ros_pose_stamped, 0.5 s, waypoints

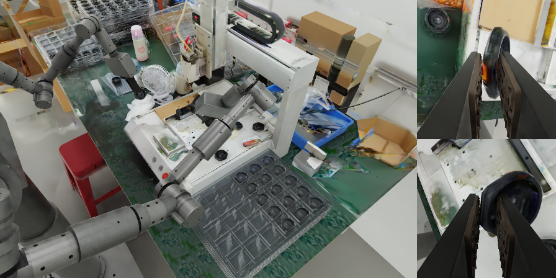R 612 -106 290, -9 54 -84, 82 -43 -37, 11. L 493 236 269, 24 -31 -92, 17 -92 36, 10. Camera 176 -721 1007, 40 55 -74, 81 -59 0
right_pose: {position: {x: 0.6116, y: -0.1055, z: 0.2903}, orientation: {x: -0.841, y: -0.459, z: -0.094, w: 0.269}}
right_gripper: {position: 0.0108}
left_pose: {position: {x: 0.4931, y: 0.2361, z: 0.2688}, orientation: {x: 0.974, y: 0.106, z: 0.102, w: 0.172}}
left_gripper: {position: 0.0105}

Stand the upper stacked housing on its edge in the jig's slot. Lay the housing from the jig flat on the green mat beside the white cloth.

right_pose: {position: {x: 0.6131, y: -0.0934, z: 0.2890}, orientation: {x: -0.856, y: -0.412, z: -0.083, w: 0.301}}
right_gripper: {position: 0.0066}
left_pose: {position: {x: 0.4788, y: 0.2595, z: 0.2506}, orientation: {x: 0.967, y: 0.118, z: 0.097, w: 0.203}}
left_gripper: {position: 0.0052}
